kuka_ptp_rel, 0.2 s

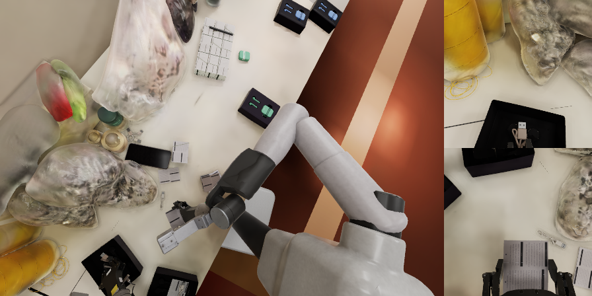R joints 47 46 -70 -120 95 52 -44, 372 -24 116, 38 37 -85, 69 -72 -1, 63. L joints -30 42 46 -88 -63 43 17, 550 210 45, 61 -19 -77, -31 -95 -1, 18. Camera 409 -186 782, -15 -18 -97, -93 -31 20

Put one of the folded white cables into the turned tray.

R: PTP_REL {A1 0.02, A2 -0.02, A3 -0.01, A4 0.07, A5 -0.12, A6 0.07, A7 0.14}
R: GRIP(61.9)
L: PTP_REL {A1 0.01, A2 -0.37, A3 0.49, A4 1.02, A5 0.66, A6 -0.83, A7 -0.60}
L: GRIP(0.0)
